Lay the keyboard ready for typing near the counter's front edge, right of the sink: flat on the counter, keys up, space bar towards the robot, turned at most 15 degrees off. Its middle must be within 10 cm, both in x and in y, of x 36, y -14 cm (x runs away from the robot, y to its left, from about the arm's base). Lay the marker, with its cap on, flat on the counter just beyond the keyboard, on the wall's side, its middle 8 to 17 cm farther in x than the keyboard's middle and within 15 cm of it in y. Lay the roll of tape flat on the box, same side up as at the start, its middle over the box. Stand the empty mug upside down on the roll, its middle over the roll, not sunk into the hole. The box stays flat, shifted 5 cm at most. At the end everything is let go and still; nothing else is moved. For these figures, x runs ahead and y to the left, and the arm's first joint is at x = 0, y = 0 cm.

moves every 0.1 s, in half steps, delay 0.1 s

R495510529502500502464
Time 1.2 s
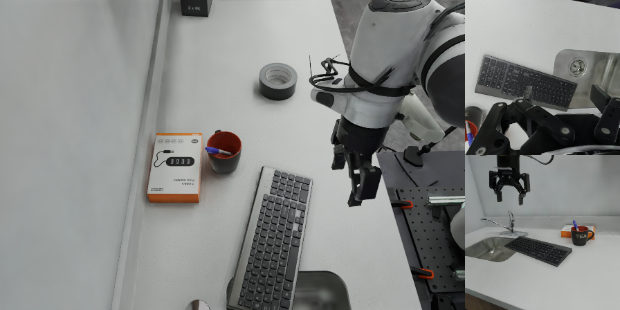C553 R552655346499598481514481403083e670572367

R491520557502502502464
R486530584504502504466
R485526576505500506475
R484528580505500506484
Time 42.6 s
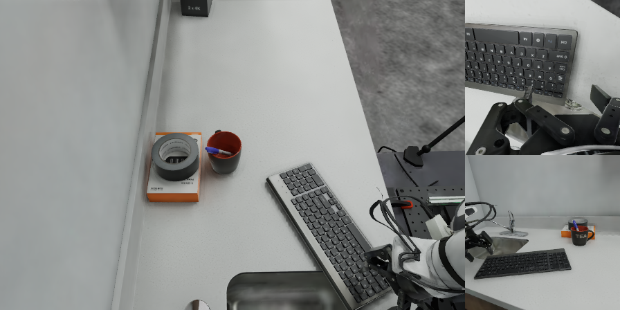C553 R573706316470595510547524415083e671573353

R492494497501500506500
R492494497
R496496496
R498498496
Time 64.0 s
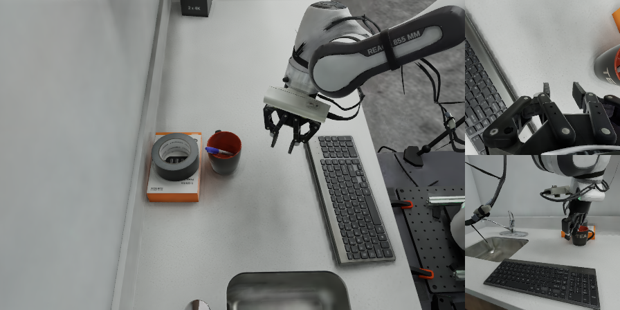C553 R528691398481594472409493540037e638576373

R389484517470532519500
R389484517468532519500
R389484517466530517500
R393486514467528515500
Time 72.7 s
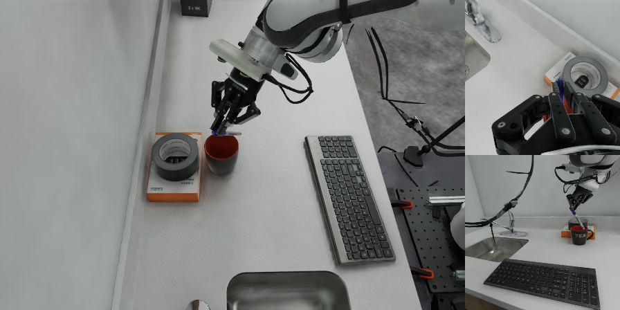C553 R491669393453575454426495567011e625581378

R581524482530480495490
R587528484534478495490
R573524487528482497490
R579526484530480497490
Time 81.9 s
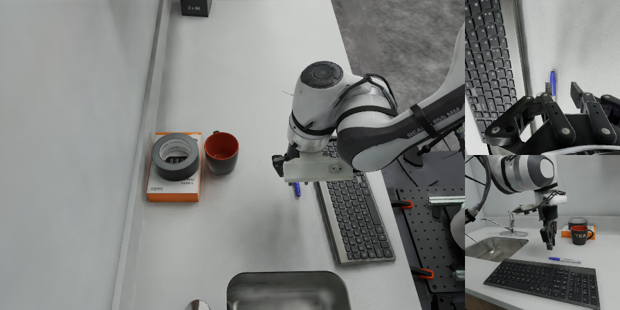C553 R539701380502600502400502495032e640575367

R484394564488494497508
R481384578485492495500
R465414576485492495500
R450450569485492495500
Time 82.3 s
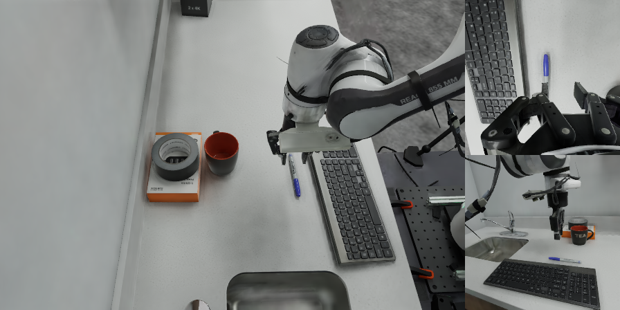C553 R535688389501600497400500492041e641574368

R438482564483492494500
R452504543487492491500
R442514542487492491500
R436514542485492491500
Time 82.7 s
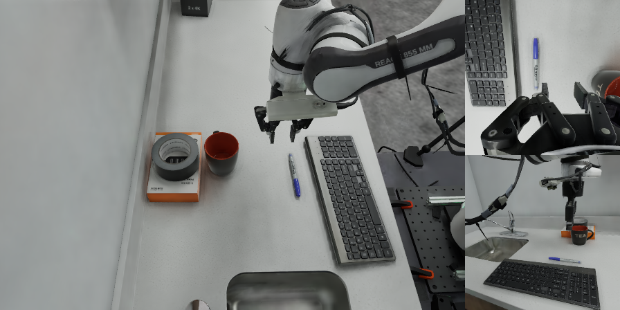C553 R528683398500600491401499489041e636576372

R424508547483492492500
R442502540487494493500
R436506542487494493500
R430510541485494493500
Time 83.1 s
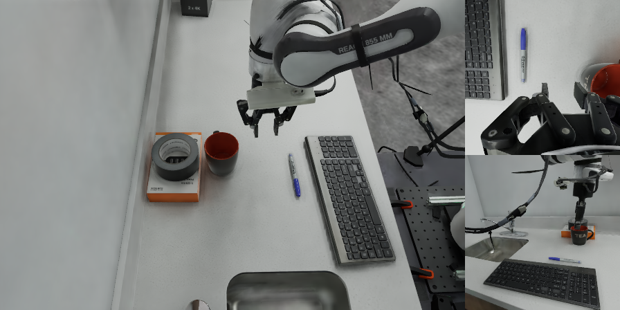C553 R518684404502599486401500486041e625581376

R420510544483492494500
R437510538485494493500
R434514541485494495500
R428516541484494496500
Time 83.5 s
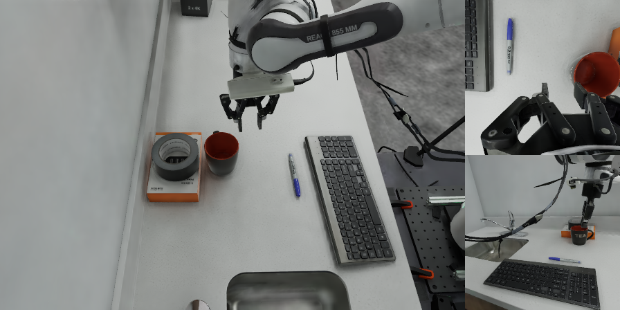C553 R509685409504598481402500483041e615589381

R424514541484494496500
R435510536485494495500
R439512534487494495500
R447508529487496495500
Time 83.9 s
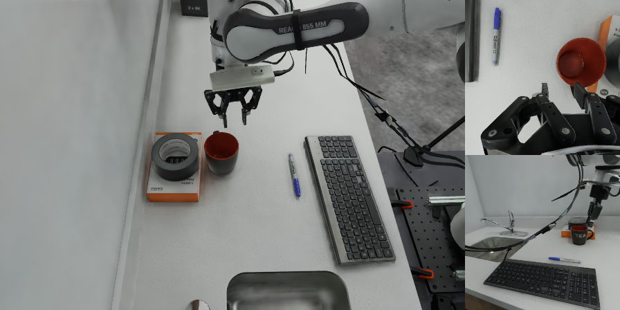C553 R499687414505597475402500480041e605598386

R452506527488496497500
R458504524490496497500
R466502521490498497500
R472500519490498497500
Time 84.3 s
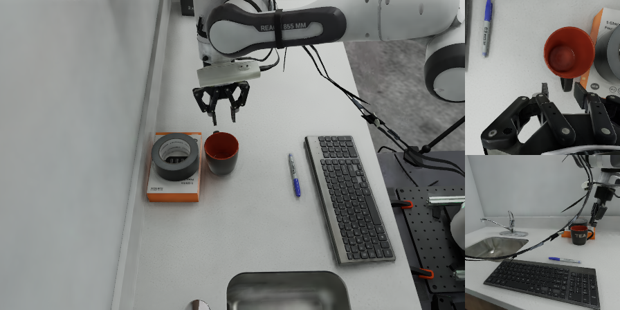C553 R493689418507596472403500478041e598608390

R475500516490498499500
R479500516492500499500
R481500516492500499500
R483498514492500499500
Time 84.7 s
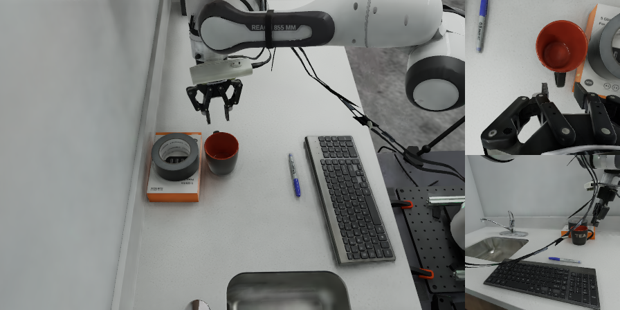C553 R489690419507595471403500476041e594617393

R487496511492500499500
R493496509494502499500
R499496508494502499500
R503496506494504499500
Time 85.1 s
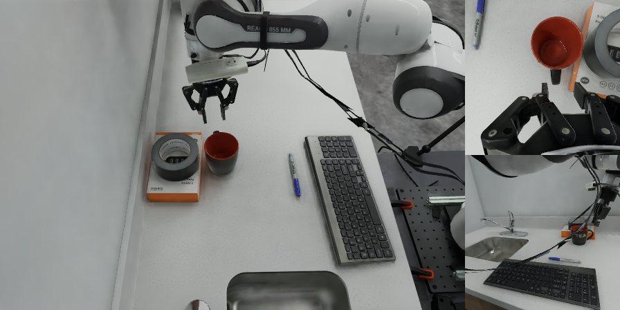C553 R487690420508595470403500475041e591623394

R507494505494504499500
R507492505494504497500
R507494505496504498500
R502496504e499510508
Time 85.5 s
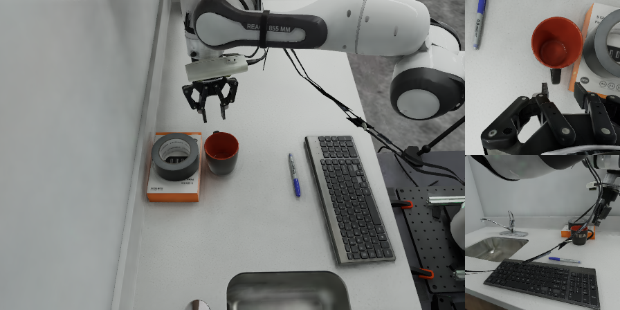C553 R487690421508594468403500475041e591625395

hold
R500502496
R500502496
hold
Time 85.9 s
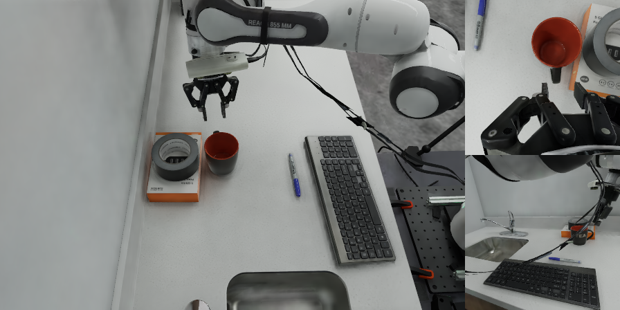C553 R487689421507594467403499477041e591625396

hold
R502502502
R502502502
R502502502
R502502502
R504502500512498501500
R504502496522498504500
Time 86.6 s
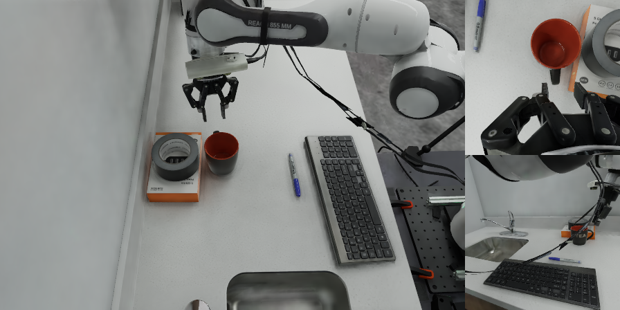C553 R487689420507594467403499477041e591624395

R507500489529496505500
R517492484533496505500
R525488490524498502500
R532488497516498500500
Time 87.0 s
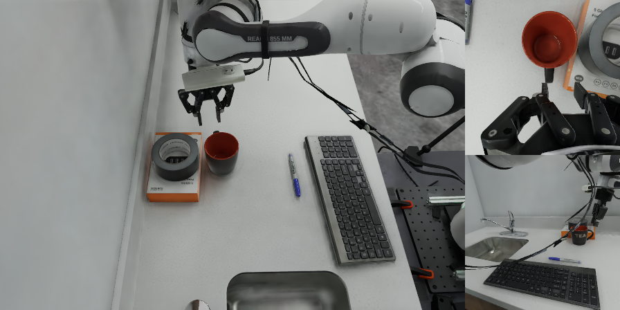C553 R484691419504598479403499475041e593618391

R531490507508500499500
R527494513
R519496514
R515498511
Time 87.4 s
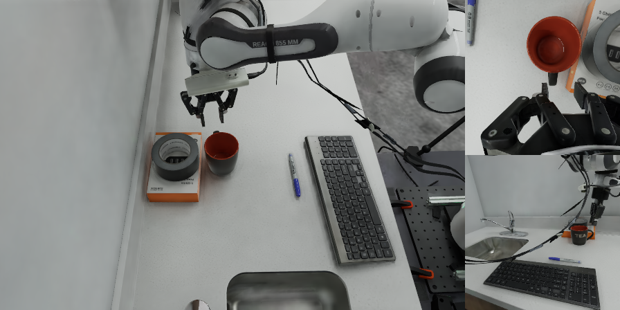C553 R486690418505598483403500475041e595612388

R513496505
R508498501
R504498498
hold
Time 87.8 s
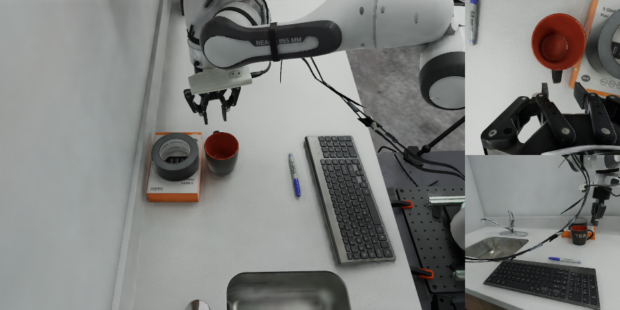C553 R488690419504599484403500476041e596610388

hold
R496502500
R496502502
R496502502
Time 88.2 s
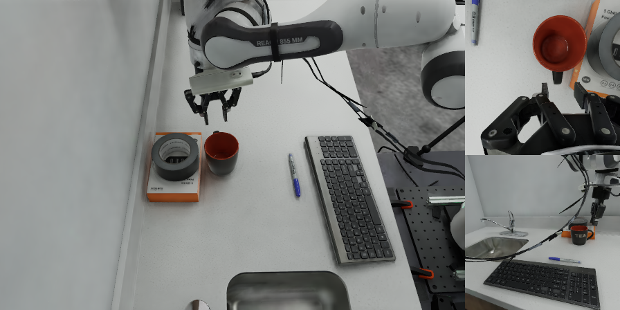C553 R488689419505599484403500475041e597609388

R496502502
R496502502
R496502500
R496502500
R498528496
R497554492
R499570490
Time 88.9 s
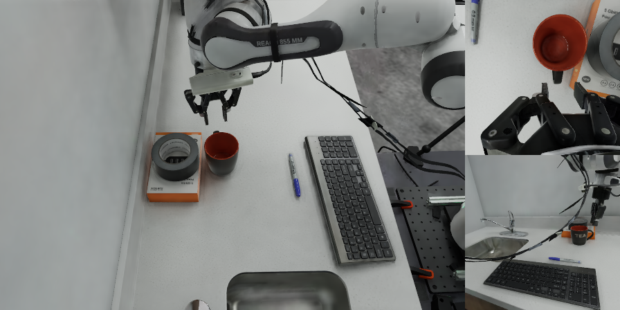C553 R488690419504599484403500474041e596609388

R501576488
R503562490
R503546490
R503526492
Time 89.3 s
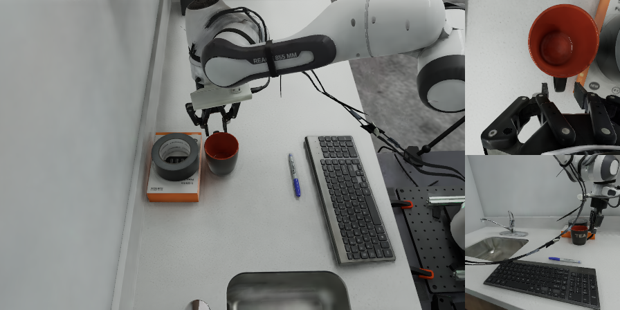C553 R488701418505599485403501474041e595611387

R501514494
R502506496498500500460
R500504496498500500460
R500504496498500500462
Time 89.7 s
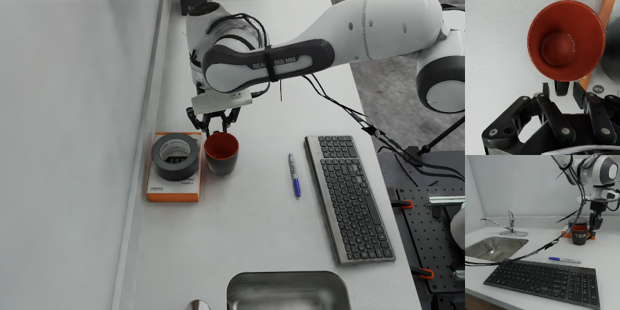C553 R488703417505599485403501474034e595611387

R500504496498500500471
R500504496498500500480
R500504496498500500484
R500504496498500500484
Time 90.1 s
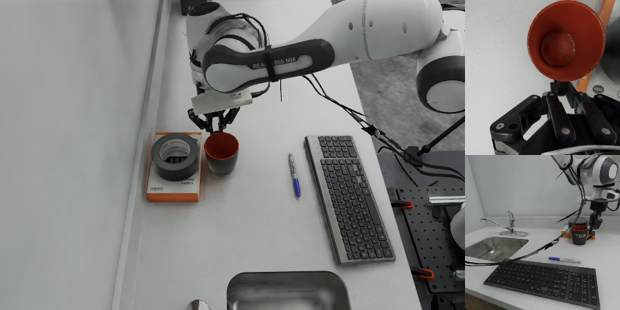C553 R488703417505599485403501474016e595611387

R500504496498500500484
R500504496
R500504496
R500504496
R500504496
R500500496
R500496496
R500464496
R500434496
R500434496
R502436496
R504446496
R506456495
R506462495
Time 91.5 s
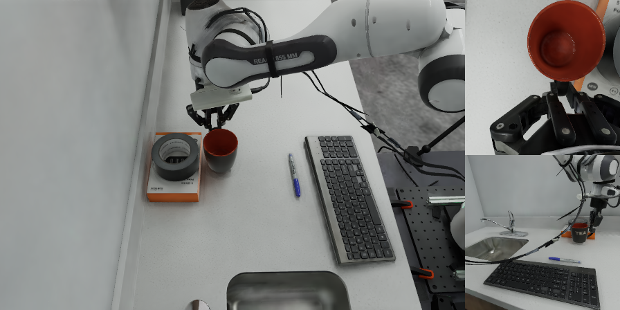C553 R488699417504599485404500474016e596610387

R506462495
R504466496
R504474498
R502486498
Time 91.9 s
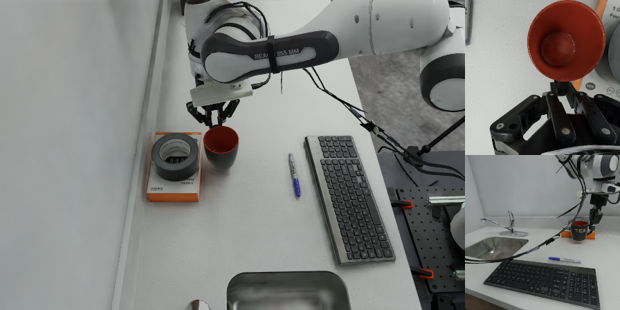C553 R488696417505599484404500473016e596609387

hold
R500506500
R500508500
R500508500
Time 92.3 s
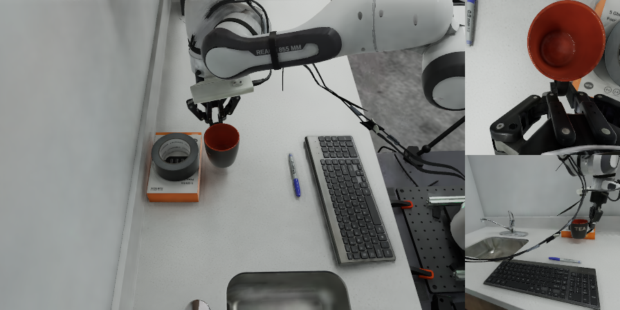C553 R488694417505599484404500473016e597609387

R498508500
R498508498
R498506498
R498504498
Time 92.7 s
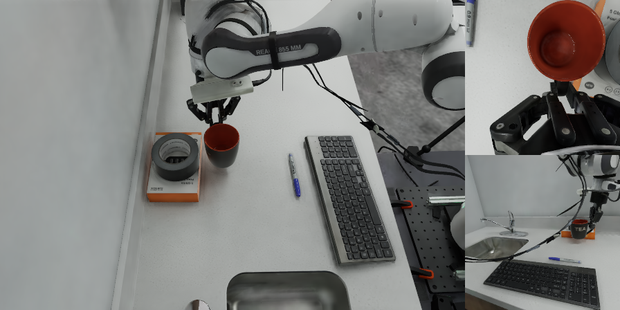C553 R489694417505599484403501474016e596609387

hold
hold
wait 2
R509480505516506496490
R519460510529512493490
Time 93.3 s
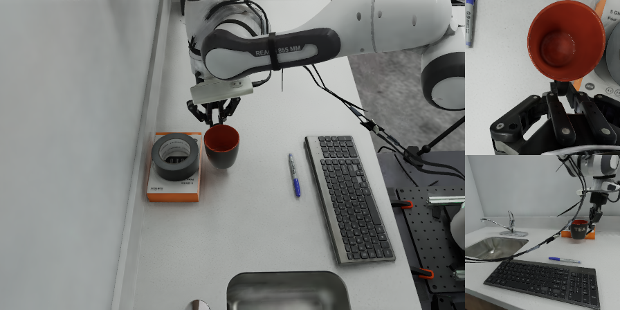C553 R489695416505599484403501474016e596609387

R530442515545516490490
R542428518555516487490
R550424517559516486490
R556428521559516486490
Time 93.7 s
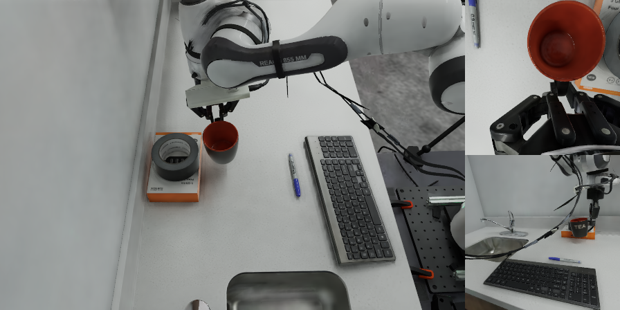C553 R490689417509600500402509483016e597605382

R563438524557516486490
R565446528557518486490
R567458530557518486490
R567468530559516488490
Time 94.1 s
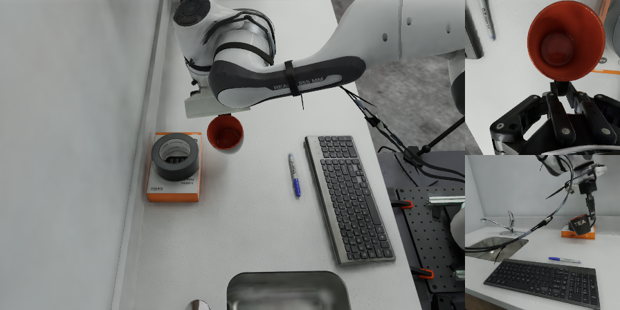C553 R495681419515596525401517496016e600600374

R565476528559514490490
R565480528560514492490
R563480528560512492490
R563478528560512494490
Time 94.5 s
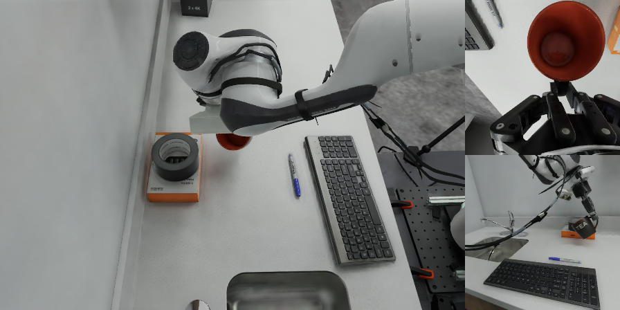C553 R502680421522585548403520510016e602597368

R559478528560510496490
R557480527560508498490
R555484525560508498490
R553486525560506498490
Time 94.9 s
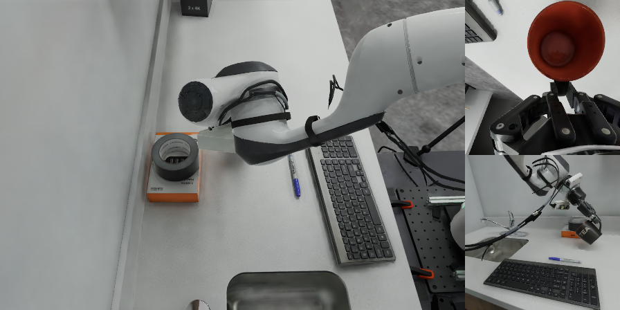C553 R508682424528569567404517523016e602596362

R549488525562504500490
R541490526564504500490
R535496525562504500490
R529500525560502498490
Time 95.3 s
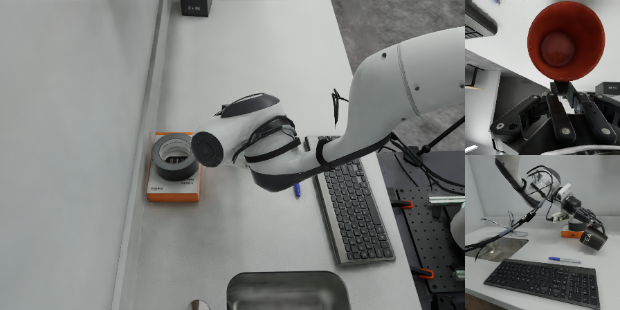C553 R516684426532549581406508532016e602597357

R516502523548500497490
R506502520534498497490
R498496516524496498490
R496488516520496498490
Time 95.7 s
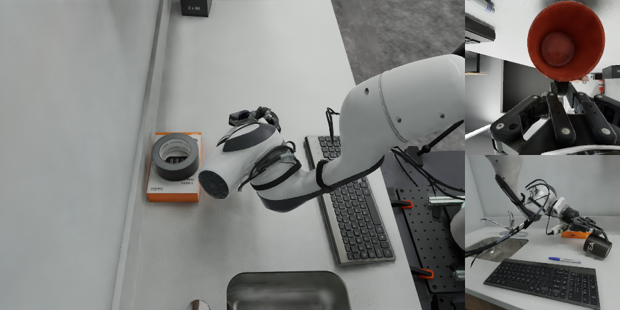C553 R520689427534534588407502536016e598602353

R493488513516496498490
R493494513514494497490
R491500513512494495490
R491506513512494495490
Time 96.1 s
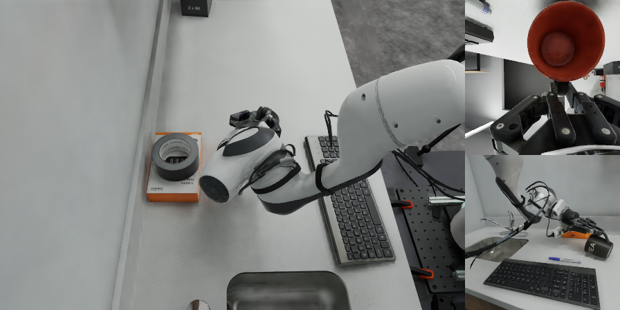C553 R520689427534532588407500536016e598603352

R491506513510494495490
R491506513510494495490
R491506513510496497490
R491506513510496497490
R491506511510494495490
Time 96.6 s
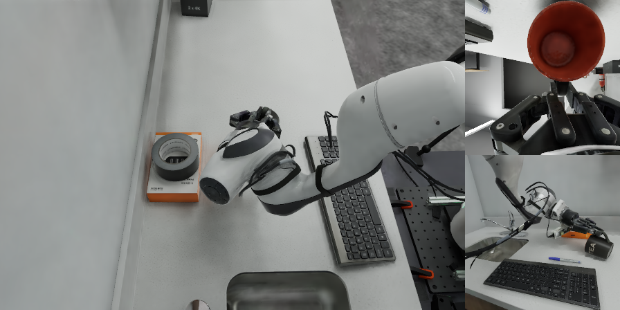C553 R520689427534531589407500536016e597603352

R491506511508494495490
R491506509506496497490
R493506507
R492506505
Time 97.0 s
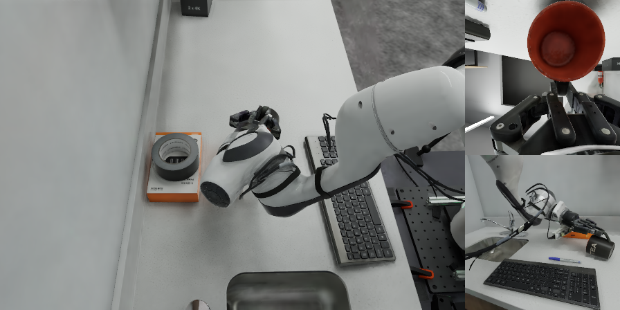C553 R520689428534527590406500535016e597604351

R492506505
R492506505
R494506503
R494506501
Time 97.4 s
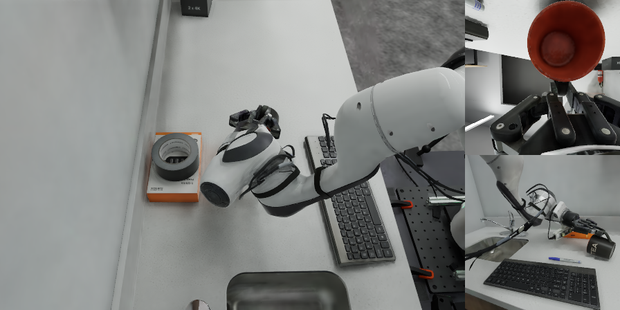C553 R520689429534527590406500535016e596605351

R494506501
R496506500
R496506500
R496506498
R496506498
R496506498
R496506498
R496506498
R496506498500498500514
R496506498500498500512
R496506498500498500512
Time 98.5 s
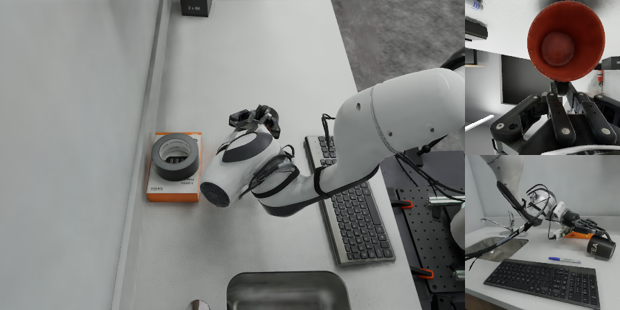C553 R520690429533526590406500535020e596605351

R498500500500498500505
R498490500
R496484498
R498482498
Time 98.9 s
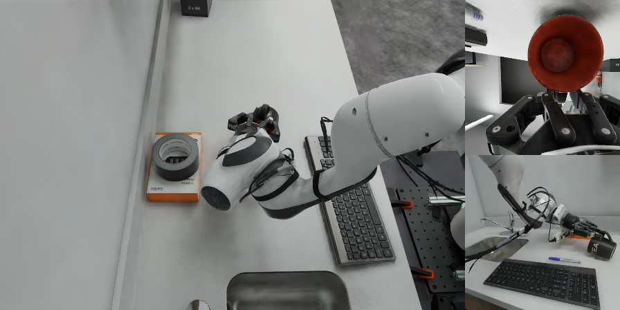C553 R519692429533526591406501534028e595606351

R500486498
R504488500
R504492500
R506494499
